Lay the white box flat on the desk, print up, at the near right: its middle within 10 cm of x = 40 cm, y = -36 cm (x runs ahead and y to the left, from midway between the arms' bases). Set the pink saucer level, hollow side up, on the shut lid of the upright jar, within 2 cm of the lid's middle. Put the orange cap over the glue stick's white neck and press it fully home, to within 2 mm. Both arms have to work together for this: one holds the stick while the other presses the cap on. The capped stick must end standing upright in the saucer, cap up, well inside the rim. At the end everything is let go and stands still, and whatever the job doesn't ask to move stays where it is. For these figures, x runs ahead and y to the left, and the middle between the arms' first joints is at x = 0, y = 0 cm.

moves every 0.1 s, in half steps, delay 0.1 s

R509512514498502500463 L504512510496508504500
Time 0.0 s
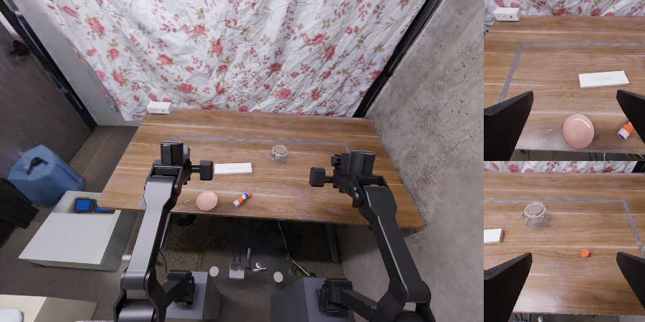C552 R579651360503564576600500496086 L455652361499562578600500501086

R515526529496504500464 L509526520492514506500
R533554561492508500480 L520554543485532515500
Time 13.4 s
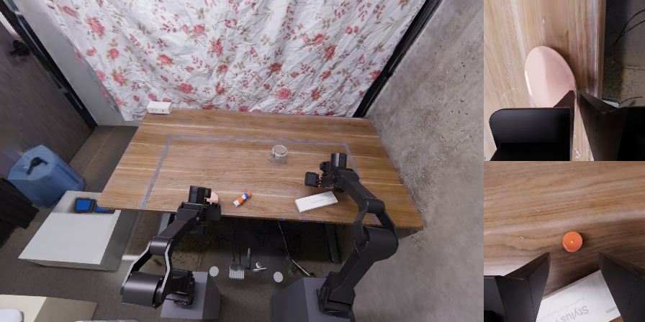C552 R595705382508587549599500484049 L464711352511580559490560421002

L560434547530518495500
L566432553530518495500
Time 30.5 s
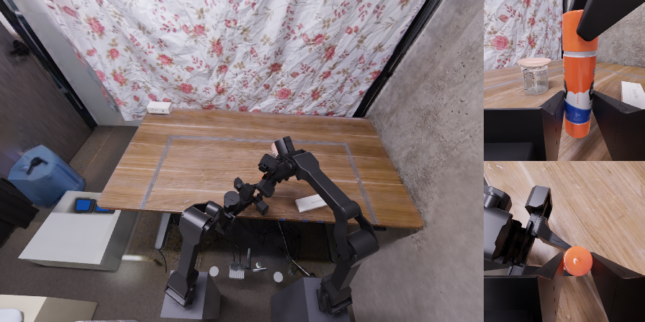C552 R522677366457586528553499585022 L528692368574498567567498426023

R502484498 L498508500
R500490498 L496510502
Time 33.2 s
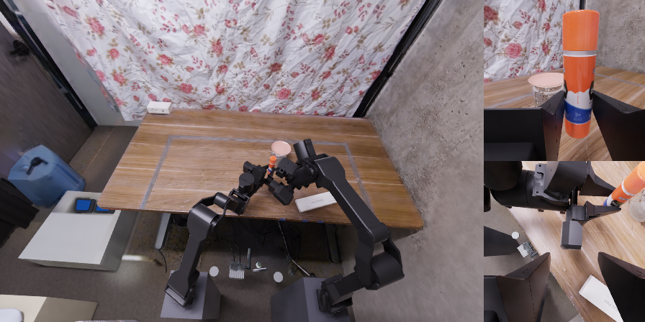C552 R541670354472589535562489578049 L542685399560498580580499440023

R508502498 L556468632502478498490
L558478632502486498490
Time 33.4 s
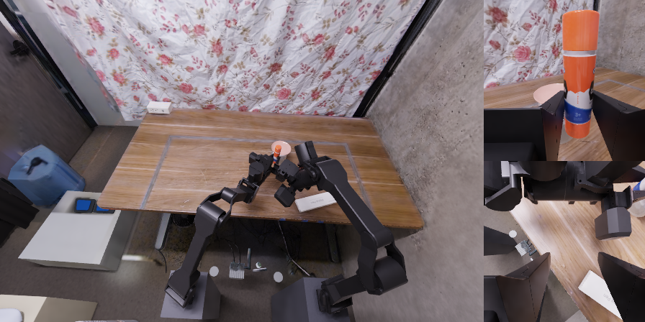C552 R541671354473589536563488577049 L548682413555497584584499445023

L560484631502494500490
L538516582
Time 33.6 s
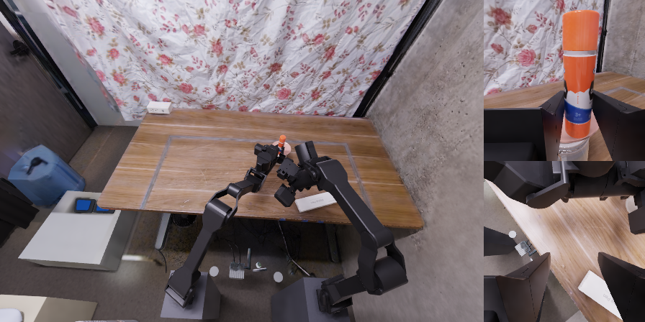C552 R541671354473589536563488577049 L553682423553497585585499447023

L514540533
L504534506
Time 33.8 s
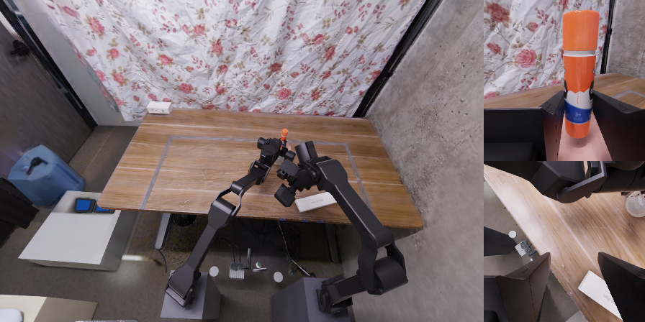C552 R541671354472589536563489577049 L554686427553497585585499447023

L500518504
hold
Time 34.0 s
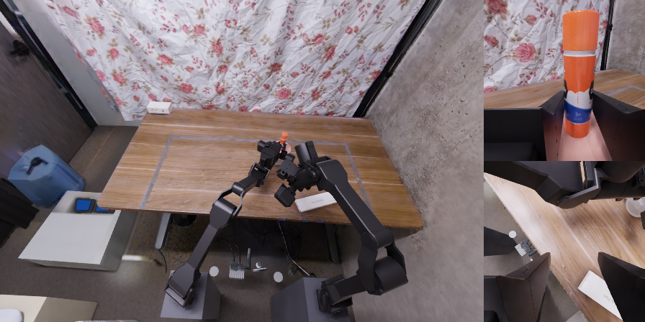C552 R541671354472589536563489577049 L554688427553497585585499447023

hold
hold
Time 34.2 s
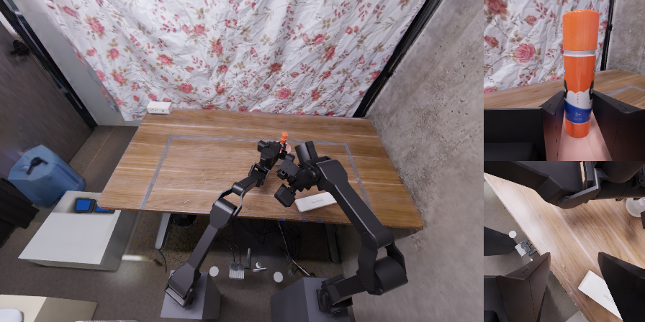C552 R541671354472589536563489577049 L554688427553497585585499447023

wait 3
L500500500500500500536
L502502500500500500536
L500500500500500500532
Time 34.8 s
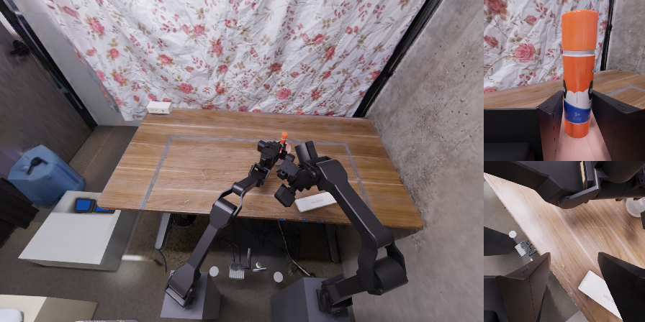C552 R541671354472589536563489577049 L554688427553497585585499447047

L500500500500500500511
L491498488
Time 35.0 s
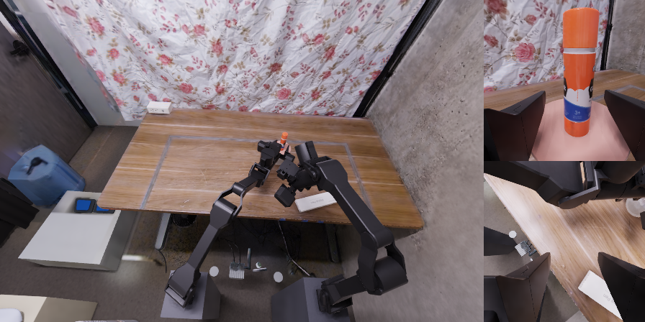C552 R541671354472589536563489577049 L554689427553497585585499447058

L483502475
L468506451
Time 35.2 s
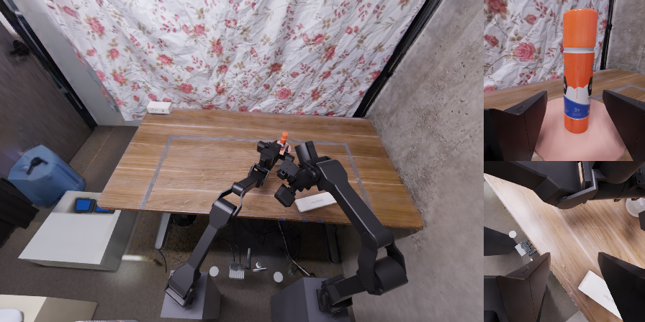C552 R541671354472589536563489577049 L552689423553497585585499447058

L457502434
L461502444
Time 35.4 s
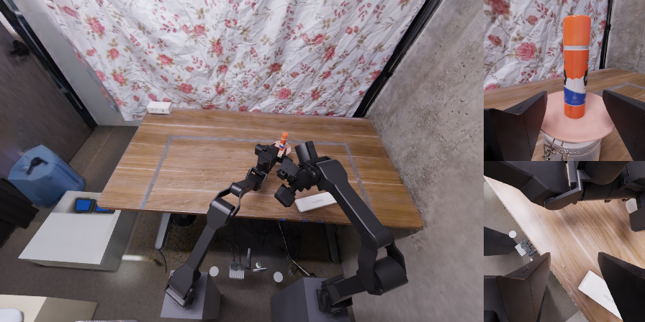C552 R541671354472589536563489577049 L548689417553497585585499447058

L474502461
L489500482
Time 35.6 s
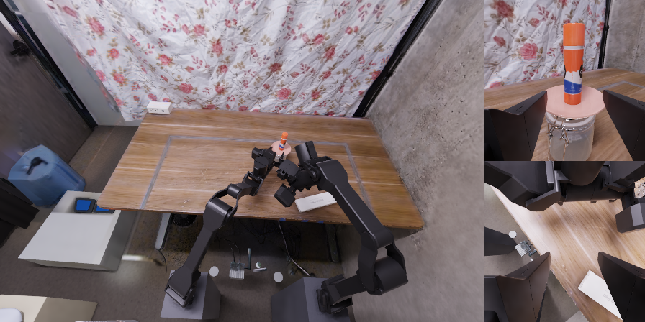C552 R541671354472589536563489577049 L546689414553497585585499447058

L496500496
hold
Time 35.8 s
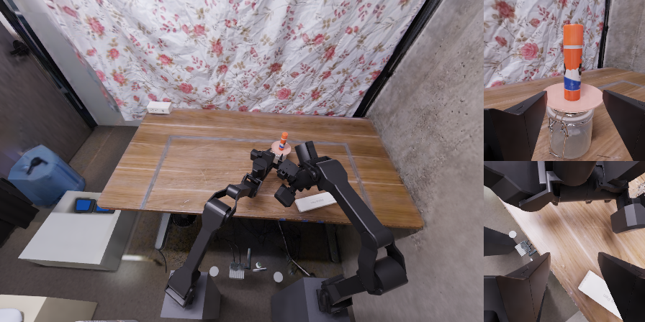C552 R541671354472589536563489577049 L545689413553497585585499447058

hold
hold
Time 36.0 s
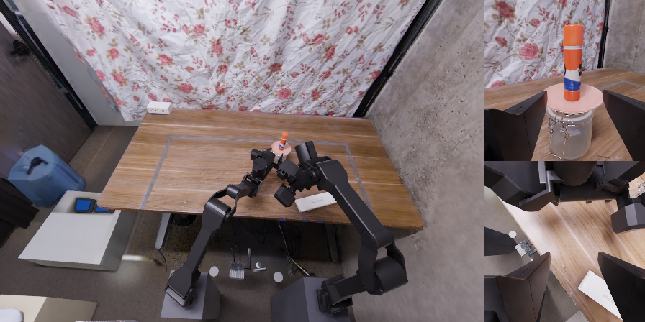C552 R541671354472589536563489577049 L545689413553497585585499447058

hold
hold
